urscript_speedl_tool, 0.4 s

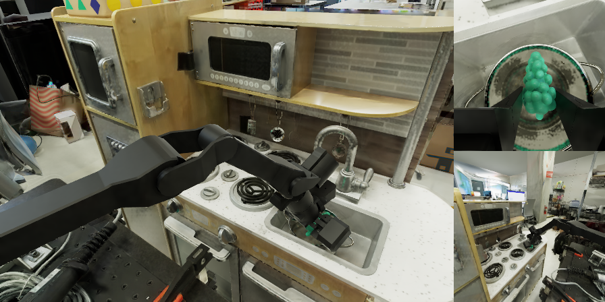R 189 532 468, 42 87 28, 56 -1 -83, 35. Camera 588, -3 55 84, 100 5 0

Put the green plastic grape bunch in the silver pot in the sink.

speedl(in_tool([-0.008, -0.001, 0.015, 0.00, 0.00, 0.00]), a=5)
rq_move(255)
